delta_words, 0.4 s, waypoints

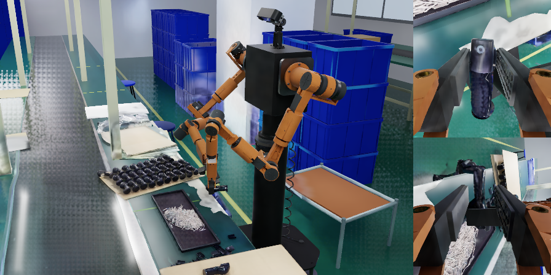R 41 772 1612, 37 48 -80, -4 -85 -53, 29. L 19 799 1573, 0 93 38, -3 -38 92, 28. Camera 915, 0 34 94, 100 0 0

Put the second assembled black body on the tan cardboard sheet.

R up 3 away 3 tipaway 0 open 2 L close 13
